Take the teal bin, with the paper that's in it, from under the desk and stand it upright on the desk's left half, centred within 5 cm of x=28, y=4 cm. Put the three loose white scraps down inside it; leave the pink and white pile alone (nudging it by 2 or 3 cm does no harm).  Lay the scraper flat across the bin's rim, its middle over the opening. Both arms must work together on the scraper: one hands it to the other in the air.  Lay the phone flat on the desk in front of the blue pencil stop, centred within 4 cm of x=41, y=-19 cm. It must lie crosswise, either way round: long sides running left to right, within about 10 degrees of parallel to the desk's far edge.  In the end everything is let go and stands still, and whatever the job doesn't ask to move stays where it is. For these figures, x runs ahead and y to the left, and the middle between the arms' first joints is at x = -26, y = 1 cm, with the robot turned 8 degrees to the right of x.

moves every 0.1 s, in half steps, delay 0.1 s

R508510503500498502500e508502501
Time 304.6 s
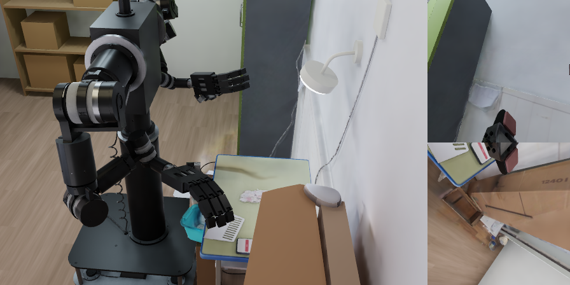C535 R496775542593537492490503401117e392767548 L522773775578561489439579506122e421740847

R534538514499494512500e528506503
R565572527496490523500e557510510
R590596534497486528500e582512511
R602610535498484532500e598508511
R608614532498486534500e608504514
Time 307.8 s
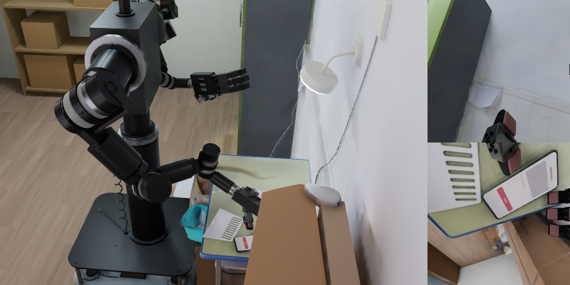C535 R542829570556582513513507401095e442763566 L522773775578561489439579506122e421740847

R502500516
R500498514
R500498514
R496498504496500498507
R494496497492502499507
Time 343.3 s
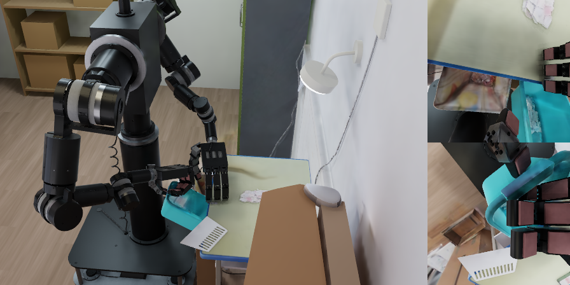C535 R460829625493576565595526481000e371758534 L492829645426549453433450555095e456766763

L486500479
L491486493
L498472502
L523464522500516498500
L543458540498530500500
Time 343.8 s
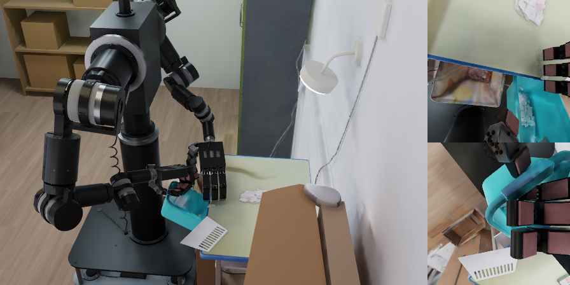C535 R460829625493576565595526481000e371758534 L491824644423548458436450559095e459764762

L555454544500532500500
L553454544500532498500
L533472523500516498500
L512492503
hold
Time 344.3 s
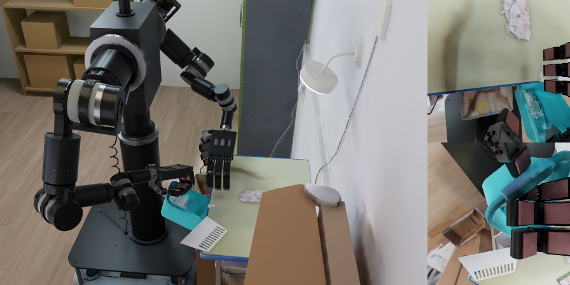C535 R460829625493576565595526481000e371758534 L501815652417549474449451571095e477758765

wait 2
L504512496
L507522491
L507522489
L507522489
L507522489
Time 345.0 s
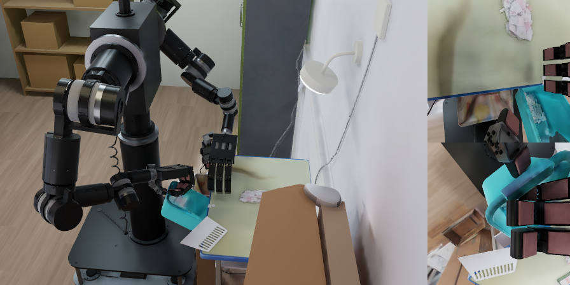C535 R460829625493576565595526481000e371758534 L503820650417549474449451571095e477757761

L507522489
L507522489
L505514491
L503516494
L504524496
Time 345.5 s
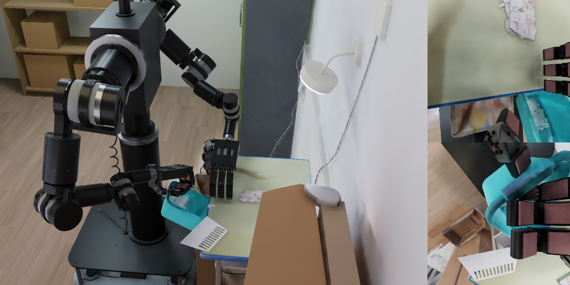C535 R460829625493576565595526481000e371758534 L504825648417549474449451571095e478755756

L502518498
L497510492
L494506487
L492502485
L494500487
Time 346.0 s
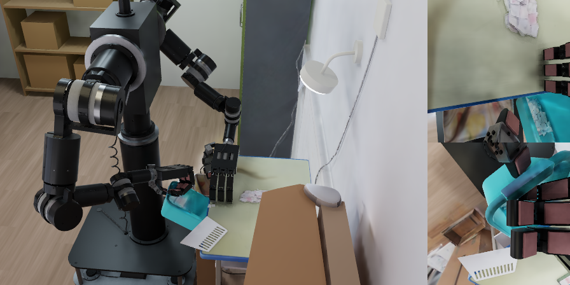C535 R460829625493576565595526481000e371758534 L504829645417549474449451571095e478754751

L488500485
L480500484
L476500485
L485500492
L485500492
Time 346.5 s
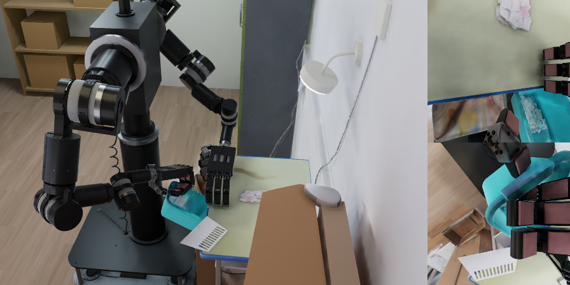C535 R460829625493576565595526481000e371758534 L500829642417549474449451571095e476754749

L480500486
L478502484
L487500491
L485500492
L480500486
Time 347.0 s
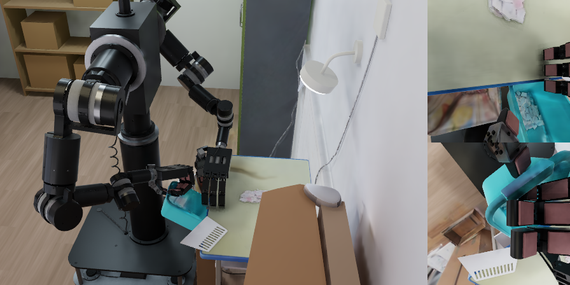C535 R460829625493576565595526481000e371758534 L495829638417549474449451570095e473755748

L478500486
L487500491
L496486498
L498472504
L506474515
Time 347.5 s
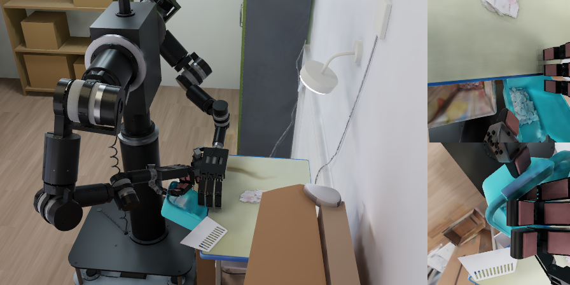C535 R460829625493576565595526481000e371758534 L492825637416548474449450571095e472756750

L511478523
L511478527
L511476527
L508488515
Le492502497
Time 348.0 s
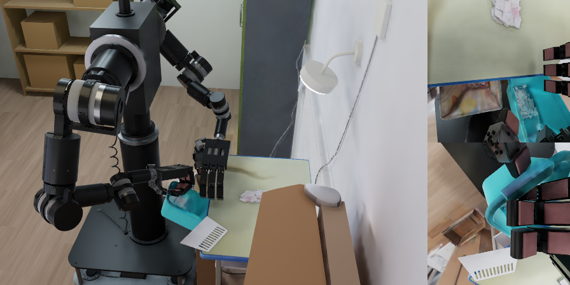C535 R460829625493576565595526481000e371758534 L494820643417549474449451571095e473758757

Le491502493
hold
hold
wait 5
L495494494496498504500e494502503
L488476483487488511500e481510510
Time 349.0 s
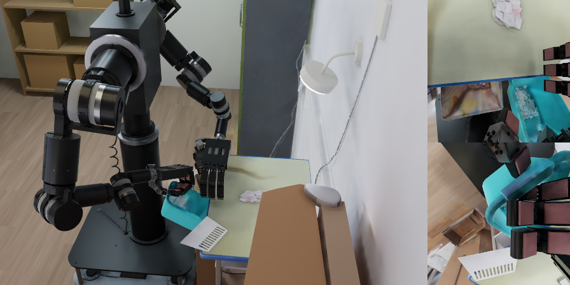C535 R460829625493576565595526481000e371758534 L494820642416548474449451571095e471759757

L483452474476476523500e460522524
L485430473467466532500e443528532
L500412484462456540500e426532542
L521402506459448547500e413530550
L542402538457440551500e400528557
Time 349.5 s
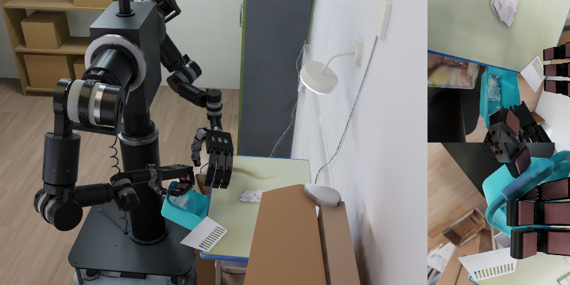C535 R460829625493576565595526481000e371758534 L494797637426504433439455565095e453765767

L563412576458436557500e388520563
L575428612462436558500e382510563
L574446643466436558500e380500565
L567466666468438556500e383488567
L550484676473444551500e389478567
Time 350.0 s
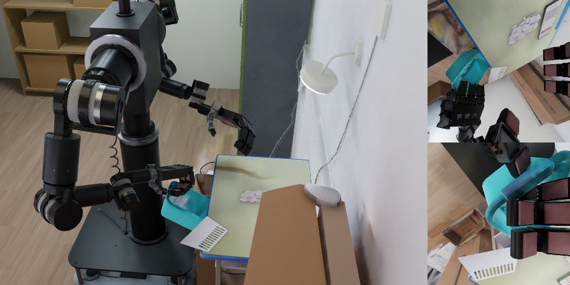C535 R460829625493576565595526481000e371758534 L514778670492449414434439543095e424767784

L531494674477452549500e396470562
L516500659481458542500e408466556
L503502636486466534500e420464543
L494502609489474527500e438468539
L490502578492482521500e457474529
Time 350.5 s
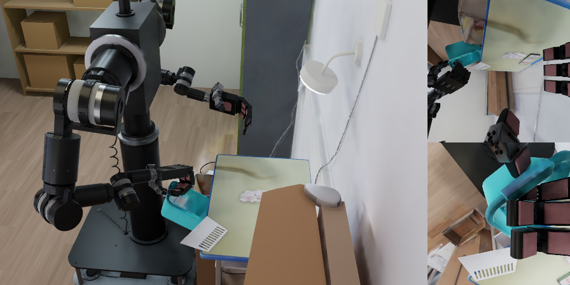C535 R460829625493576565595526481000e371758534 L519777711543442431446422532095e401760797

L492502541495490511500e476484517
L498500514e492494505
hold
hold
hold
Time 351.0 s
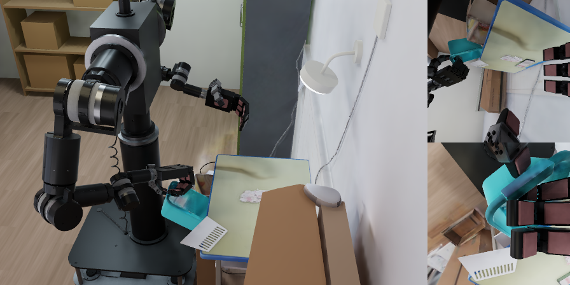C535 R460829625493576565595526481000e370758534 L518777716549443435449420532095e397757800

hold
R492500501
R484500502
R478498502
R474494503
R474494503
R474468503499500494500
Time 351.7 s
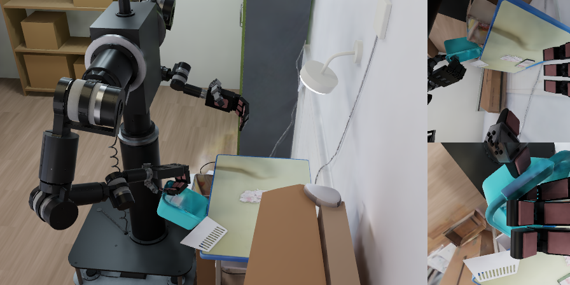C535 R454828625493576565595526481000e365755534 L518777716549443435449420532095e397757800

R474440503499502488500
R502430502498502484500
R532426502498500482500
R554422500500500480500
R566420499500500478500
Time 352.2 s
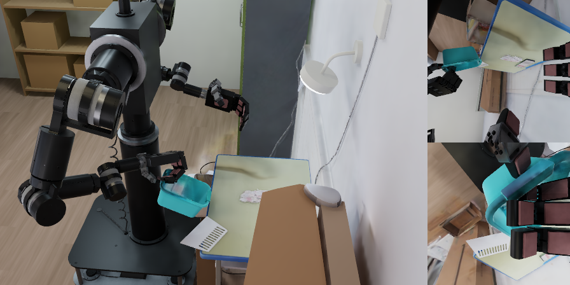C535 R458808626505577564598510480000e360752536 L518777716549443435449420532095e397757800

R570420498498500478500
R570422498498500478500
R572420498497500476500
R572420498497500476500
R538456500499500488500
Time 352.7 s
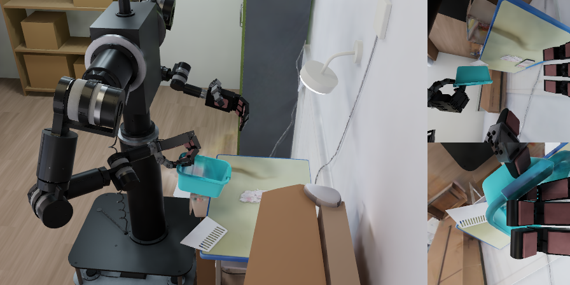C535 R478786625522576561597487480000e366756537 L518777716549443435449420532095e397757800

R508492499
hold
hold
R504504502e503502506
R519514508502502500500e513510513
R536526516e529518523
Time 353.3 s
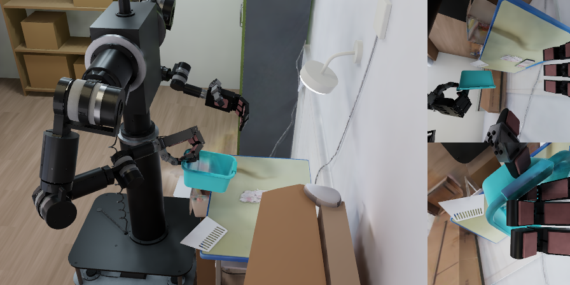C535 R481787626523575562597487479000e371759539 L518777716549443435449420532095e397757800

R551538527502504498500e544526533
R566544535502504496500e555530544
R574548548504502498500e570532547
R583546557504500496500e582530553
R588544567503498494500e591526556
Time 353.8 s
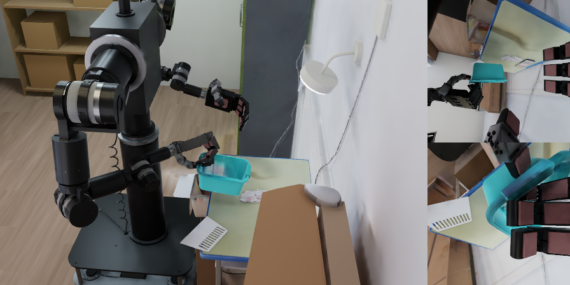C535 R499799637526573564596485477000e387766550 L518777716549443435449420532095e397757800

R589540575501496492500e597520560
R586534583501492492500e599512561
R582526588499490492500e601504561
R576518586497488490500e599496559
R566514585497486490500e593490556
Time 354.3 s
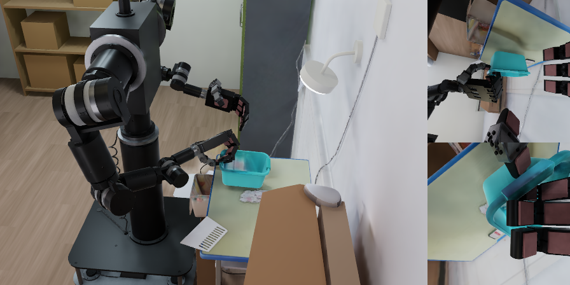C535 R521809659526570566596479484000e413768566 L518777716549443435449420532095e397757800

R557510578495486490500e584484553
R548506571495486492500e574480548
R539502558495488494500e563480539
R529500545495490494500e550482531
R522500534496492496500e535484524
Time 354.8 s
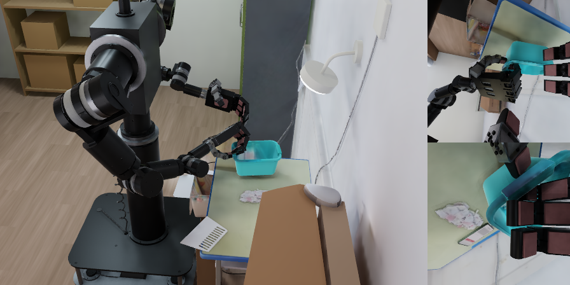C535 R533811677523572566596472497000e431765577 L518777716549443435449420532095e397757800

R512500519498494498500e520490514
R505500506e506498503
hold
hold
hold
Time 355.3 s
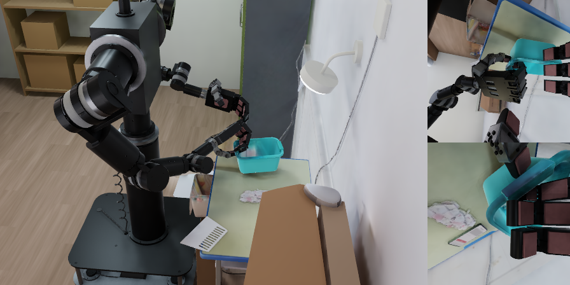C535 R535812679522572566596471500000e435763580 L518777716549443435449420532095e397757800

hold
R500512500
R500524500
R500520500
R500518500
R500522500
R498516500500500502514
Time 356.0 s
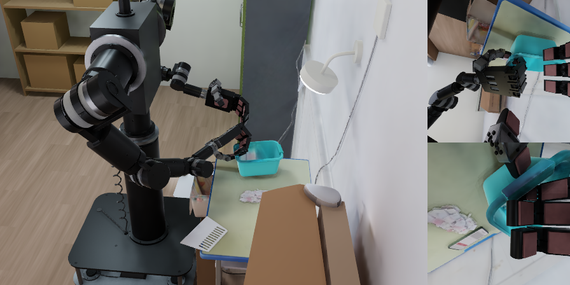C535 R535817679522572566596471500000e436762583 L518777716549443435449420532095e397757800

R496506500498500502509
R494502501500500500523
R500500500500500500520
R500500500500500500505
R498506498
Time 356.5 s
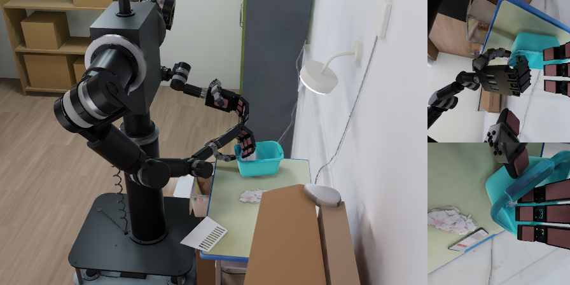C535 R534817679522572566596471500031e436762583 L518777716549443435449420532095e397757800

hold
hold
hold
R496498500500500500517
R492496501500500500517
R490486501500500500510
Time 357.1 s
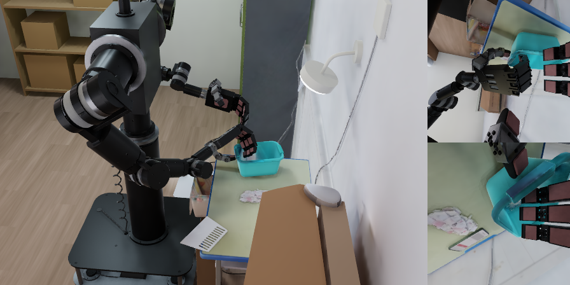C535 R534817679522572566596471500049e435762582 L518777716549443435449420532095e397757800

R488474501500500500505
R485452496500500500495
R485434492500500500495
R483430476500500500491
R484430462500500500491
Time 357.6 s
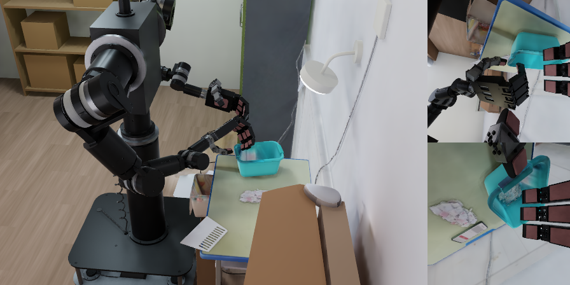C535 R530803677522572566596471500038e431765575 L518777716549443435449420532095e397757800

R493462477
R499494494
hold
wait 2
R496500502504500502500e498500500
R485496512511500505500e490502503
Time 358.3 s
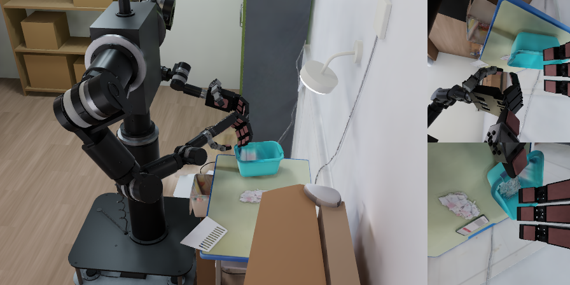C535 R528798674521571567596472500038e430767568 L518777716549443435449420532095e397757800

R472490521521500512500e481504506
R463480530532500519500e473504507
R455470533541500522500e465504510
R453460531549502525500e457504513
R454450525557506528500e449504516
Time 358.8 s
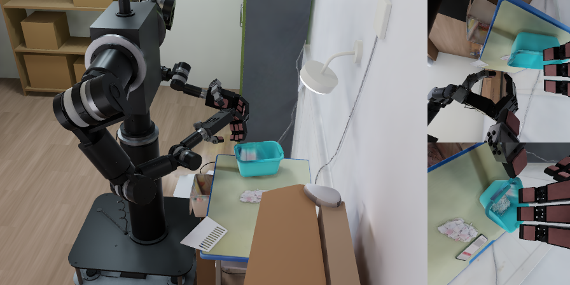C535 R519792681512551585599488494038e423767570 L518777716549443435449420532095e397757800

R460438517564510531500e444502518
R470434499568514533500e440500519
R481432478572518532500e436498519
R493438453574524534500e432494520
R504450427574530534500e430492520
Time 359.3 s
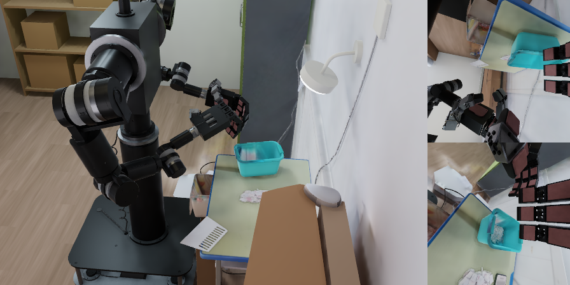C535 R511771679521484596594531484038e405767575 L518777716549443435449420532095e397757800

R511468402574536534500e430488522
R513490378572544534500e428484522
R505516361568548533500e430480522
R493542348562552533500e432478520
R478566339556556534500e434474519
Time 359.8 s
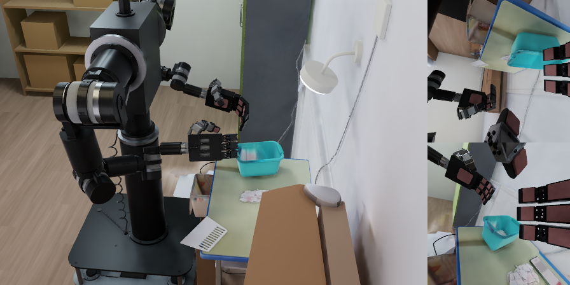C535 R514771642567444548570570483038e386763581 L518777716549443435449420532095e397757800

R458584340552556531500e438472519
R437598346543556529500e442472519
R418602358536556530500e448472518
R404600374529554529500e454472517
R396594393525548527500e457472515
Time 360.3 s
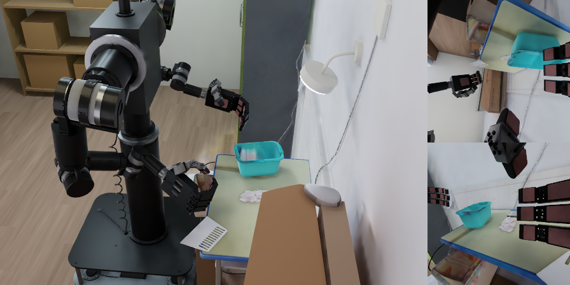C535 R495796600590460481538592486038e371755586 L518777716549443435449420532095e397757800

R396582411519542526500e463474512
R402568428515538523500e471478511
R416552447510530517500e477482509
R438536465505520511500e483488506
R464520482503510508500e490492503
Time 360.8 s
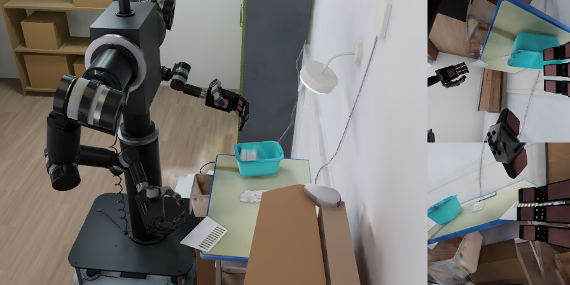C535 R471814582584481449516598490038e364750588 L518777716549443435449420532095e397757800

R487506495e496498500
hold
hold
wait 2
R503514508502500500500e510508495
R511548525508498499500e530528485
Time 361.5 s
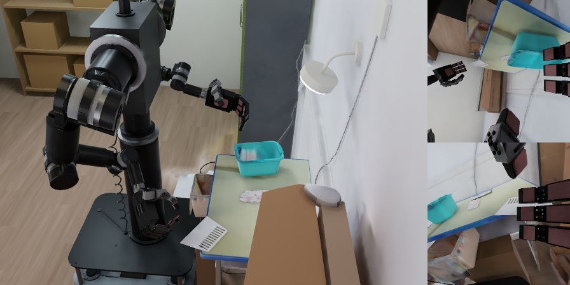C535 R469816582583483447514599491038e366751587 L518777716549443435449420532095e397757800

R517580530508496499500e555546470
R521596512e576554461
R526592481496500500500e582552459
R527570457492502501500e572540464
R522540461492500499500e548524477
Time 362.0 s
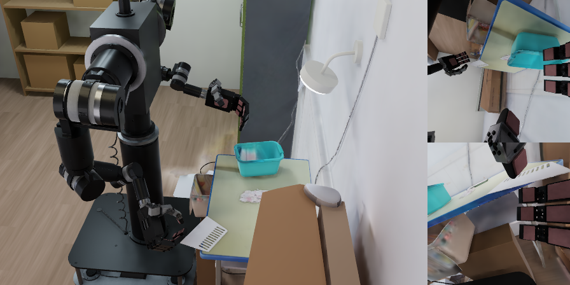C535 R474839581583484447514599492038e379761580 L518777716549443435449420532095e397757800

R510512483e519508490
hold
hold
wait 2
R511502495
R523502491
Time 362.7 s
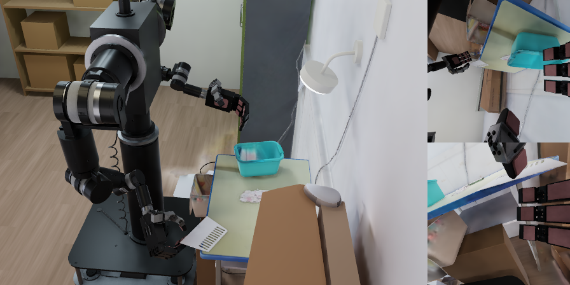C535 R476841578583483448514598491038e385764577 L518777716549443435449420532095e397757800

R525500489
R523500489
R525500489
R525500489500502500500
R525500489
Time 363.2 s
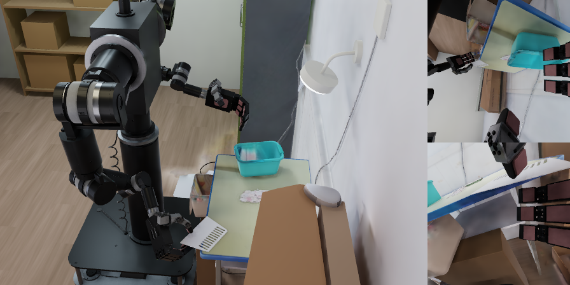C535 R483841575583483447514598490038e389765576 L518777716549443435449420532095e397757800

R523500491
R513504494500500500480
R506506497500500500480
R502502500500500500485
R502498500500500500483
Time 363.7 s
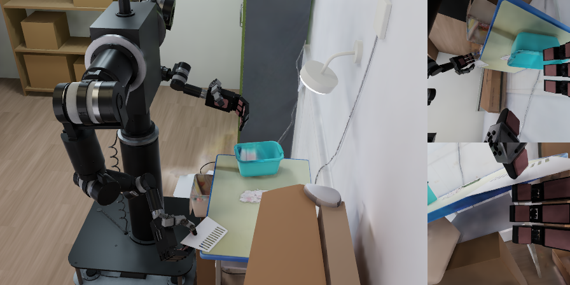C535 R486842574583483447514599490000e391766576 L518777716549443435449420532095e397757800

R500496500
R500494500
R494462503500500498500
R489430505
R494414501494502487500
